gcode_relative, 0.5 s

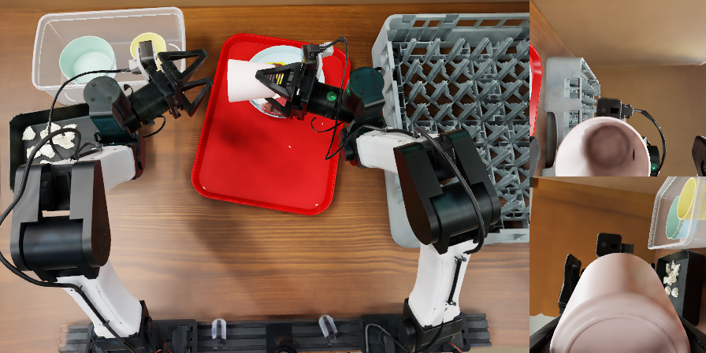R 437 17 199, 31 95 3, 12 -1 -99, 64. L 459 125 212, 56 -83 1, -4 -1 100, 93. Camera 17 27 914, 32 -1 -95, -3 -100 0

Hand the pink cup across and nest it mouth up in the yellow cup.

T1 G91 G1 X0.6 Y-0.5 Z0.2 A0.2 B0.1 C0.0 S23.2
T2 G91 G1 X-0.2 Y0.1 Z-0.3 A0.3 B-0.1 C0.1 S93.9
